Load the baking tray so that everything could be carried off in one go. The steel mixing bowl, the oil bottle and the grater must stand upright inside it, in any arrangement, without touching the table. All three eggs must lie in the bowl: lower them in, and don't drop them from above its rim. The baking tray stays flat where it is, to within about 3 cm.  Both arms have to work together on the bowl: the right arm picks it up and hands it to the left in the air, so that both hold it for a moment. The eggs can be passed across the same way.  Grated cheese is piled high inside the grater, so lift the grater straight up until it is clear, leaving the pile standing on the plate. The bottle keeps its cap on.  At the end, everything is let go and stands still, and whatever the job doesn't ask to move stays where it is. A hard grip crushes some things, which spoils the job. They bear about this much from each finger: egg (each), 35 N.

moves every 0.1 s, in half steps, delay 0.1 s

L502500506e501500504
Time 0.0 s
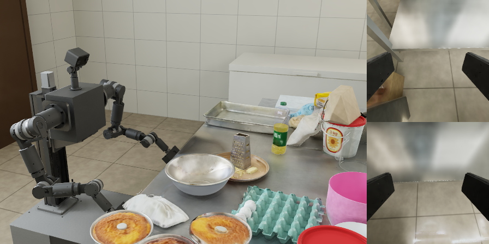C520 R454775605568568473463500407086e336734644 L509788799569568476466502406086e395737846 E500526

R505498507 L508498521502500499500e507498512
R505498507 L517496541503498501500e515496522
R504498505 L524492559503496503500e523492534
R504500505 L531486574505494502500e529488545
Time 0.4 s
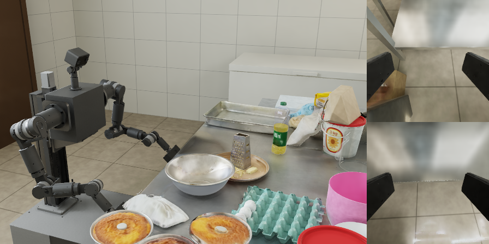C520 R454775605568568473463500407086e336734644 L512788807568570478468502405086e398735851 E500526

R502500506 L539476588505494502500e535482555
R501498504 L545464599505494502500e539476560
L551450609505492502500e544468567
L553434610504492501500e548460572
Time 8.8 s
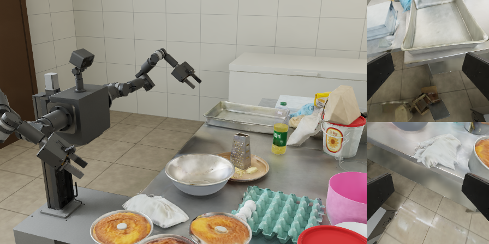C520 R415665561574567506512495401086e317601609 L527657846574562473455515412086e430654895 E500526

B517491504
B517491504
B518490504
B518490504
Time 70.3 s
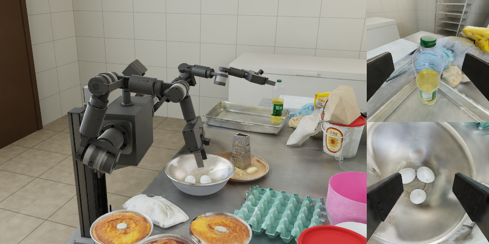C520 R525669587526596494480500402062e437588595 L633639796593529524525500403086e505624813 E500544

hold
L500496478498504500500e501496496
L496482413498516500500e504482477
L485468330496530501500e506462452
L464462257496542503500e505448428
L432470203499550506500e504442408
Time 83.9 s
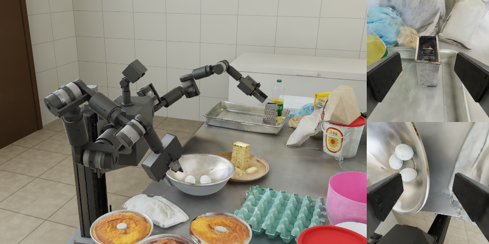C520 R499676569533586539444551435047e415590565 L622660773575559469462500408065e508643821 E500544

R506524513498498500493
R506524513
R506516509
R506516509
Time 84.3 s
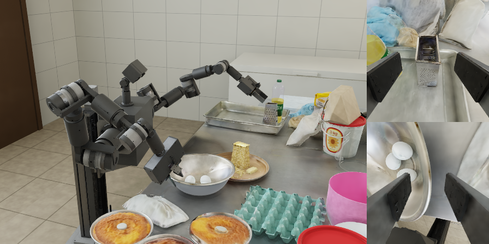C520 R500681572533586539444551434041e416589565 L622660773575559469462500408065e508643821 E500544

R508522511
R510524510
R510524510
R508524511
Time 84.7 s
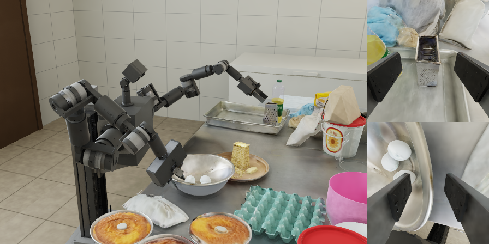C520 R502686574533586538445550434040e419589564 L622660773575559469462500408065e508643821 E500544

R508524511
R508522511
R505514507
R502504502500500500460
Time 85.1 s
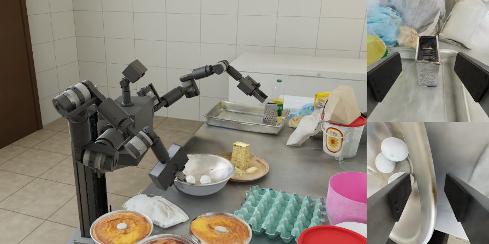C520 R504690576533586539445551434040e422590563 L622660773575559469462500408065e508643821 E500544

R500502500500500500460
R500502500500500500483
R500500500500500500492
R500500500500500500492
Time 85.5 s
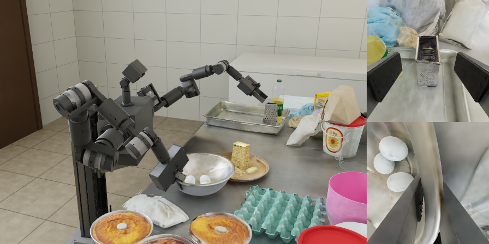C520 R504690576533586538445550434009e422590563 L622660773575559469462500408065e507643821 E500544

R500500500500500500492
R500488500
R500476500
R500474500
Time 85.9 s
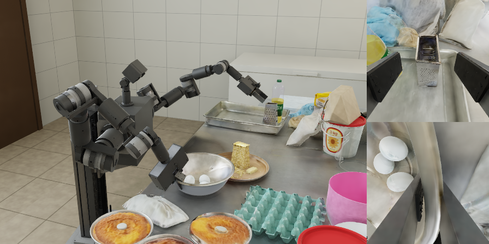C520 R504688576532586539444550434009e421590563 L622660773575559469462500408065e507643821 E500544

R500472500e488500502
R500472500e488500502
R500472500
R500472500
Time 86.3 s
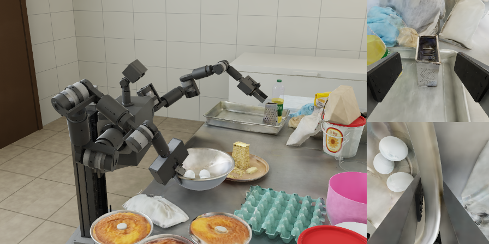C520 R504682576532586539444550434009e419589565 L622660773575559469462500408065e507643821 E500544

R500474500
R500488500
hold
hold
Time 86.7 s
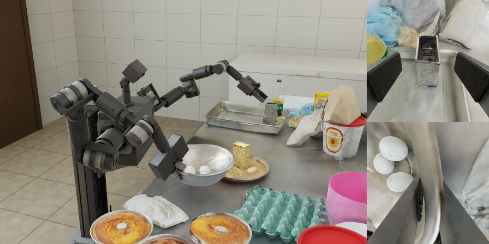C520 R504679576532586539444550434009e419589567 L622660773575559469462500408065e507643821 E500544

hold
R512486510e503498508
R537452536497500496492e512492532
R559414579495498495492e520486563
R567392632495494495492e528486586
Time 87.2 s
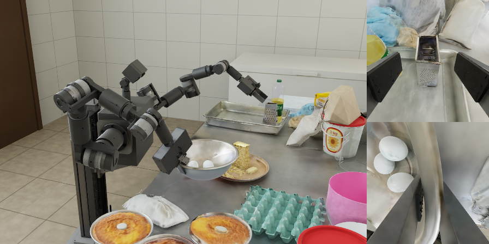C520 R511669584534586537445550433009e421588574 L622660773575559469462500408065e508643821 E500544

R556392681497488496492e533492600
R527408715502482500492e533500600
R497436716503478504492e527506591
R476462681501480508492e522508573
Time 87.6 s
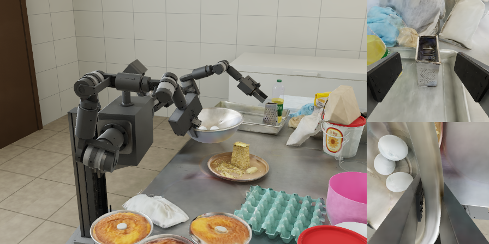C520 R518648628530586542453551428008e427586591 L622660774575559469462500408065e507643821 E500544

R476484614501488506492e514508544
R490496543e503504516
R499500506
hold
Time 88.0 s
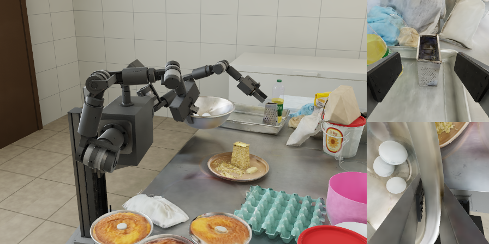C520 R515646643525586544457550425008e429587599 L621660774575559469462500408065e507643821 E500544

hold
hold
hold
hold
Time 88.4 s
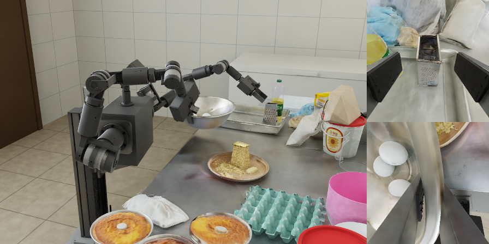C520 R515646643525586544457550425008e429587599 L621660774575559469462500408065e507642821 E500544

hold
L497498492496500503500e503496495
L483488464490498510500e506484487
L467474431481498520500e509468474
L445460400474500527500e512452463
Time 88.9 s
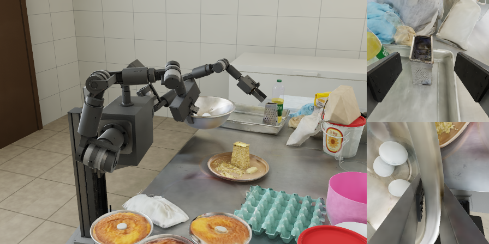C520 R515646643525586544457550425008e429587599 L618657767571562465463489408065e508638818 E500544

L420448374470500534500e508440456
L396436362471500540500e501430447
L370434355476500545500e495422438
L346432359480500548500e482418436
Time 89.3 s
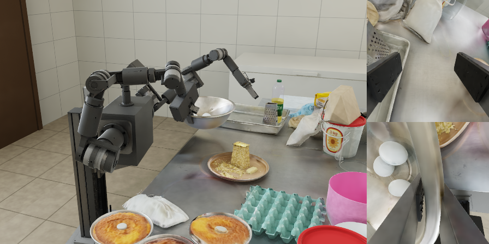C520 R515646643525586544457550425008e429587599 L596645738550571451473459413065e508624807 E500544

L327438367487500549500e473420432
L317442385496500545500e463422431
L316452403502498544500e457428433
L326462426507496539500e454438437
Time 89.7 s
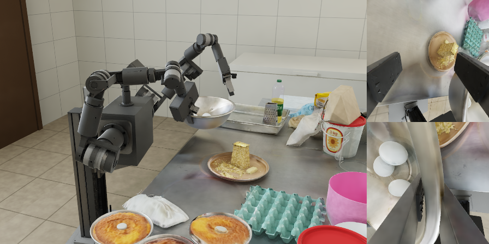C520 R515646643525586544457550425008e429587599 L557632713523582447493447415065e502609793 E500544

L344472445510498533500e454450445
L369482463513498524500e457460453
L404490477511496516500e467472465
L445496488508498511500e482486479
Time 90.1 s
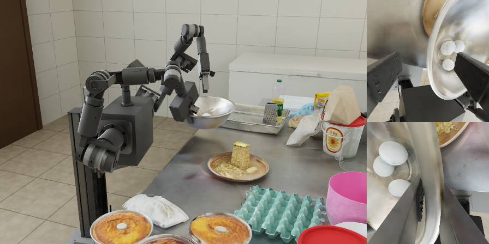C520 R515646643525586544457550425008e429587599 L531628704509588454504453412065e494600784 E500544

L481498497e492496491
hold
hold
hold
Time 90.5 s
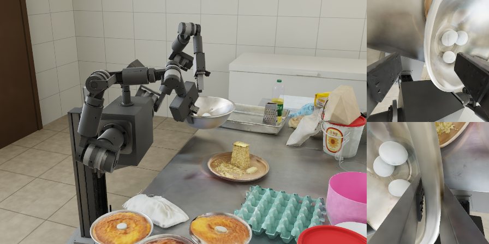C520 R515646643525586544457550425008e429587599 L526628703506590456506456410065e492598781 E500544

hold
L501512496498500500478
L504524491498500500478
L506526491500500498493
L507524493e526520511
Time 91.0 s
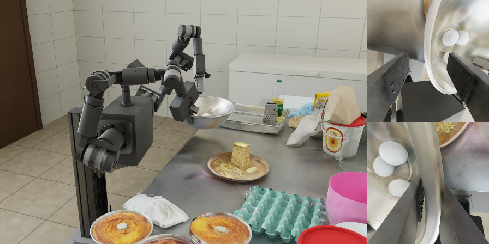C520 R515646643525586544457550425008e429587599 L526631702506589456506455411046e494599783 E500544

L505524493e532524508
L503514495
L503512495
L501516492
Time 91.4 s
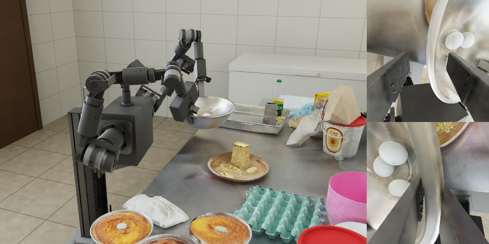C520 R515646643525586544457550425008e429587599 L527635701506589456506455411045e497602784 E500544

L501516492
L503516491
L501514492e516514501
L501512494e516514501
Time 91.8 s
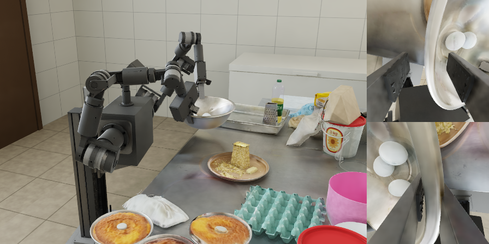C520 R515646643525586544457550425008e429587599 L527638699506589455506455411045e498603785 E500544

L501510494
L501510496
L501510496
L501508496
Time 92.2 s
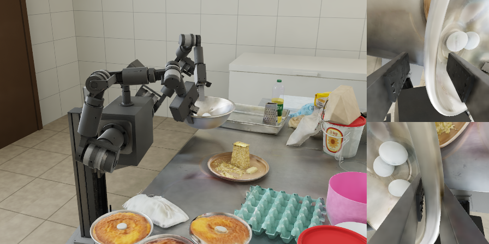C520 R515646643525586544457550425008e429587599 L527641698506589456506455411045e500604785 E500544

L501508496
L502506498
L502506498
L502506498
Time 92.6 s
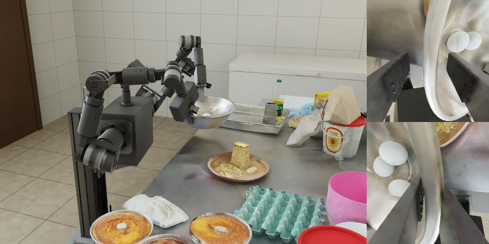C520 R515646643525586544457550425008e429587599 L528642697506589456506455411045e501605785 E500544

L500506498
L499506496
L501506496
L502506498
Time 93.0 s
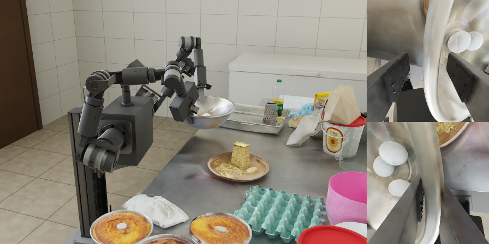C520 R515646643525586544457550425008e429587599 L528643696506589456506455411045e501605785 E500544

L502504498
L502504498
L500506498
L499506496
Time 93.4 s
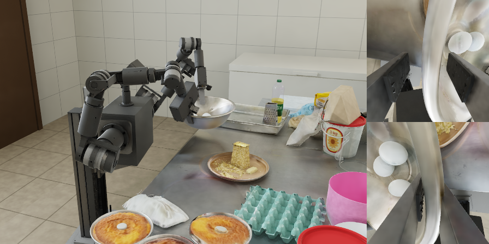C520 R515646643525586544457550425008e429587599 L528644696506589456506455411045e501605785 E500544

L502504498
L502502500500500500460
L500502500500500500460
L500500500500500500478
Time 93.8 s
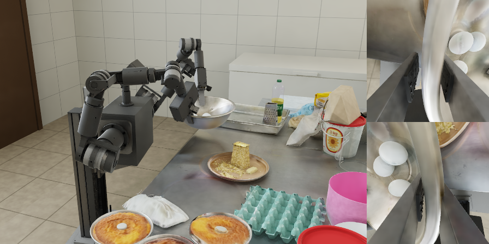C520 R515646643525586544457550425008e429587599 L528644695506589455507455411011e501605785 E500544

L500500502500502500489
L500502502500502500489
L500502500500502498489
hold
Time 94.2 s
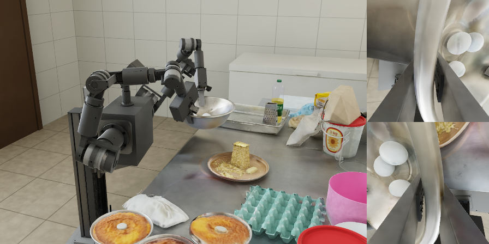C520 R515646643525586544457550425008e429587599 L528645695506589455508455411011e501605785 E500544

hold
hold
hold
R500500498500500500540
R500500498500500500540
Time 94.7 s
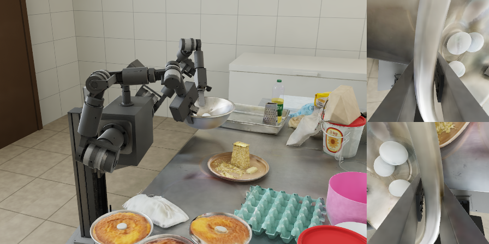C520 R515646643525586544457551425026e429587599 L528646696506590456506456410008e502606785 E500544

R500502500500500500532 L500500500500500502492
R500500500500500500510 L500500500500500500492
L500500500500500500492
hold
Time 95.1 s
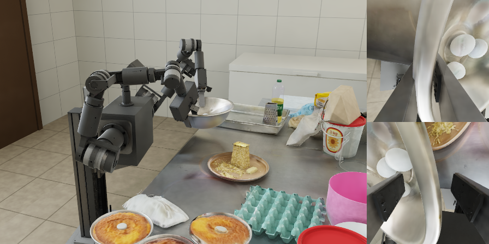C520 R515645643525586544457551426058e429587599 L528645696506590456506456411008e502606785 E500544

hold
hold
R497490494500500500506
R494480489500500500506
R494478487
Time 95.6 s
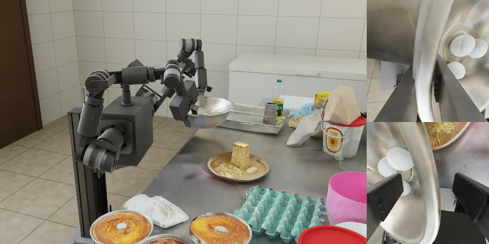C520 R515643642525586544457551426063e429587599 L528645696506590456506456410008e502606785 E500544

R494478487
R492476487
R492476489
R497486492
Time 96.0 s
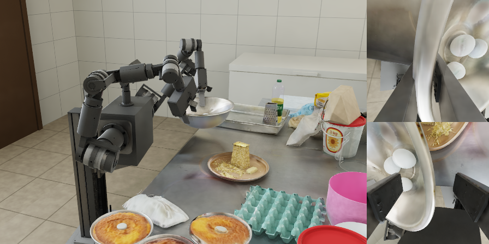C520 R513638639525586544457551426063e428587597 L528645696506590456506456410008e502606785 E500544

R496486491
R494478489
R492478487
R494478487
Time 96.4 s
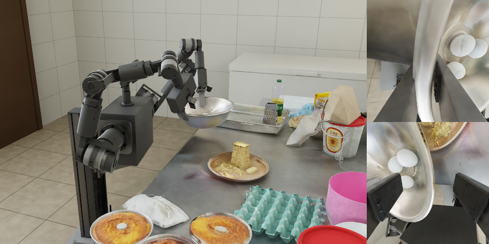C520 R512634637525586544457551426063e428587596 L528645696506590456506456410008e502606785 E500544

R494476487
R492478487
R495486493
R500494498
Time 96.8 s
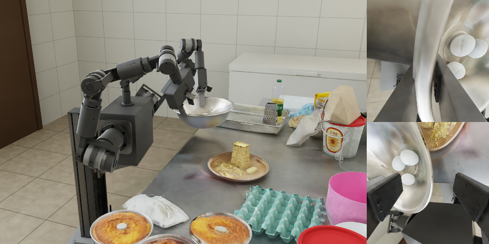C520 R510629635526586544457551426063e428587594 L528645696506590456506456410008e502606785 E500544

hold
hold
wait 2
L518496511500496498492e499500504
L563484543497490494492e498504521
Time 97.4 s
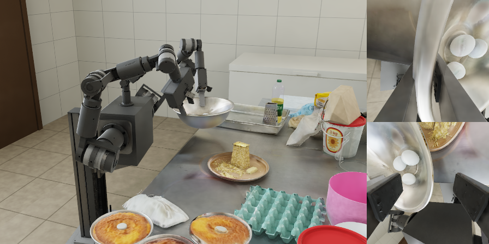C520 R510629635526586544457551426063e428587594 L529645697506590456507456411008e502606787 E500544

L614472591495480493492e495508542
L651470647494468491492e492512558
L663478704494462491492e489520573
L652496753497458494492e486526580
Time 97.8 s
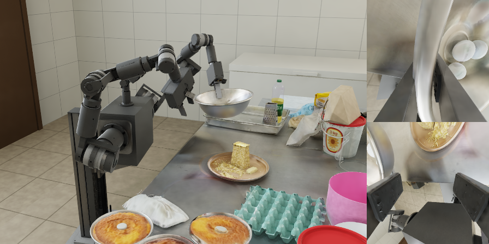C520 R510629635526586544457551426063e428587594 L559639727521587455520451415008e500609797 E500544

L620522787498454500492e484534580
L576550803499456504492e483540583
L531576791500462510493e482544577
L491592758499466514492e486546566
